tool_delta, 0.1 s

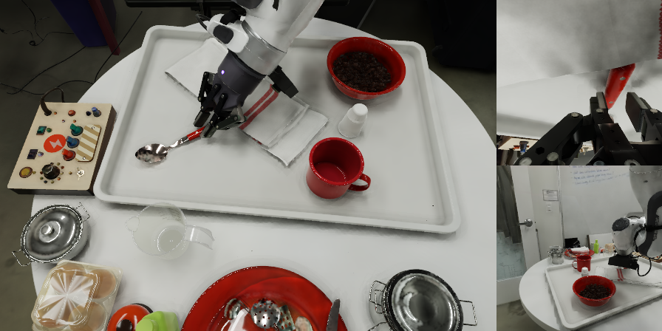R -90 529 355, -56 76 -33, 50 -1 -87, 23. Camera 557, 0 89 45, 100 0 0

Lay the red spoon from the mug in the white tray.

R495510502499497498519
